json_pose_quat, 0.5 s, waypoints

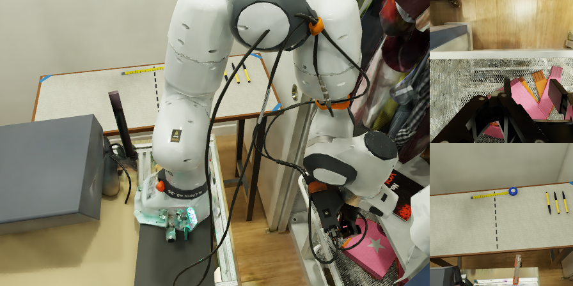R -86 -388 22, 0 1 -100, 99 11 0, 48. Camera -564 -47 932, 65 -2 -76, -3 -100 0
{"arm": {"position": [-0.086, -0.388, 0.022], "rotation": [0.001, -0.667, -0.745, -0.004], "gripper": 0.048}}

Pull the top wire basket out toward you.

{"arm": {"position": [-0.085, -0.402, -0.046], "rotation": [0.001, -0.667, -0.745, -0.002]}}
